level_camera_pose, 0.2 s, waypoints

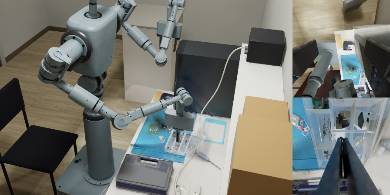R 175 1265 1444, 0 100 0, 94 0 -33, 1. L 139 1002 2033, -3 100 -1, 93 3 -37, 88. Camera 1315, 0 56 83, 100 0 0
R544816611500600500594500467001 L535751758497600499593503463088

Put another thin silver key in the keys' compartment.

R544817611500600500594500466000
